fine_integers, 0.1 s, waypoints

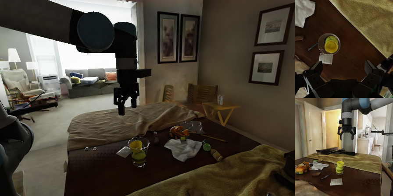R 413 -9 288, -1 0 -100, -90 -43 1, 85. Camera 126 -455 478, 63 73 -26, 76 -65 -1
41286,-870,28774,26530,-16690,-113,8496

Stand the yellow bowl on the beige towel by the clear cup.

46173,189,21774,24096,-19808,-211,8496
